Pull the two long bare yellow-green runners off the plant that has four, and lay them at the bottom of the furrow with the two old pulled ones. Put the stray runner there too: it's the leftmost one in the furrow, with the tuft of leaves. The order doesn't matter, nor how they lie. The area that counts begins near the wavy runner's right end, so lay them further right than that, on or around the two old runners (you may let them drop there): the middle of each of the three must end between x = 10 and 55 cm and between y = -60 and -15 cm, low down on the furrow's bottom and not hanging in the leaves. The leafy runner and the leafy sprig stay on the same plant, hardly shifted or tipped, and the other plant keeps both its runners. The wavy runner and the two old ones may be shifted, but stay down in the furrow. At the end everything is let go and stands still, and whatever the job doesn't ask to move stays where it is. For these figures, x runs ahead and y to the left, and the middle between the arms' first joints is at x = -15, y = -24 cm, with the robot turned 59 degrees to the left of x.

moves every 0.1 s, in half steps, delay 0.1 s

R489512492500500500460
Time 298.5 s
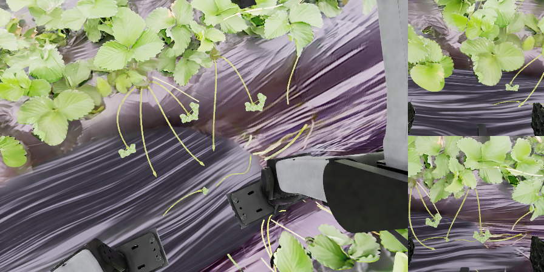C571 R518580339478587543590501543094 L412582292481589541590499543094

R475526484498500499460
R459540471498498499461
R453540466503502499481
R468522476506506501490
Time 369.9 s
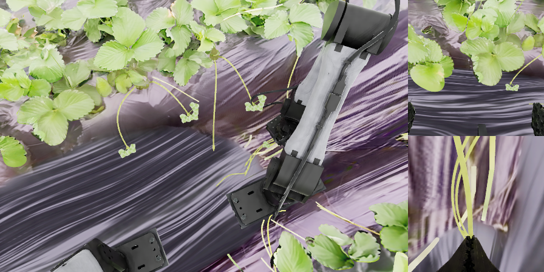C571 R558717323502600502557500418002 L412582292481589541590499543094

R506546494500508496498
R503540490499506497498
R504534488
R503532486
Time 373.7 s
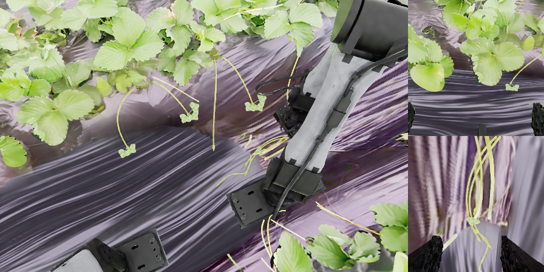C571 R562696327509599510552504414049 L412582292481589541590499543094

R497404471488498496500
R495418468488498498500
R494450469489498499500
R495474475489498499500
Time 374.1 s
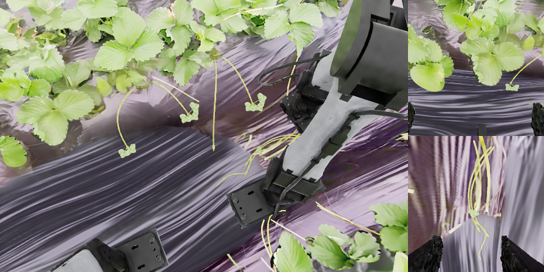C571 R562681327511599510551503414049 L412582292481589541590499543094

R498488483492498498500
R500490491
R503490499
R504490505
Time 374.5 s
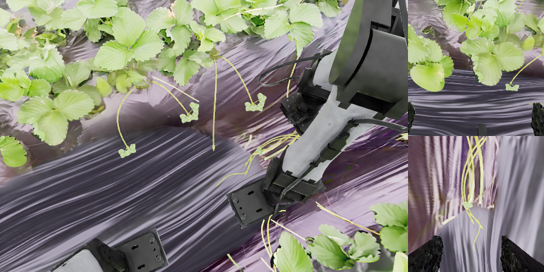C571 R561680323510599505551500414049 L412582292481589541590499543094

R503490506
R505490507
R503494506
R501496503
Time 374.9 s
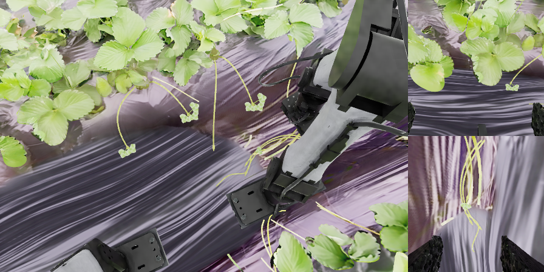C571 R562679323511599506551499414049 L412582292481589541590499543094

R501500503
hold
hold
hold
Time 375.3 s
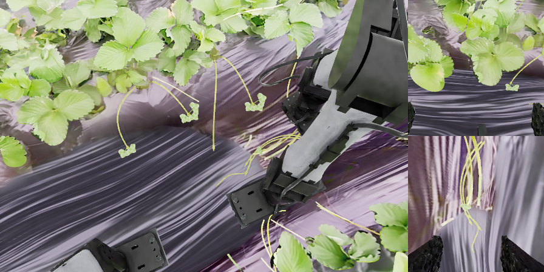C571 R562679324511599506552499414049 L412582292481589541590499543094

hold
hold
hold
hold
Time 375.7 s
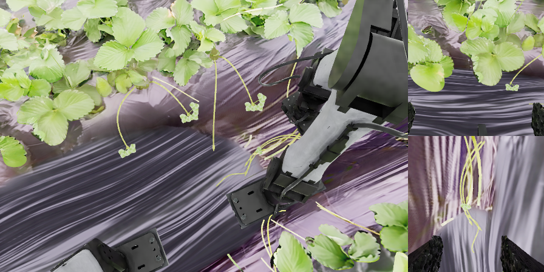C571 R562679324511599506552499414049 L412582292481589541590499543094

hold
hold
hold
hold
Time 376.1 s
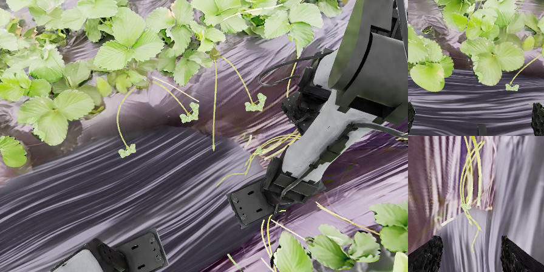C571 R562679324511599506552499414049 L412582292481589541590499543094

done
